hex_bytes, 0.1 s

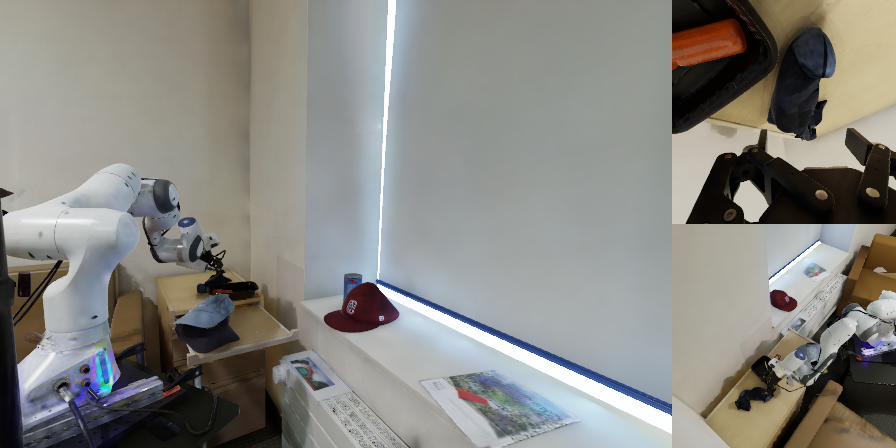R -584 434 1614, 2 74 67, -96 -16 21, 88. Camera 539, 0 12 99, 100 -3 0

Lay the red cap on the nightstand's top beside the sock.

7F77FE7FA800800800000
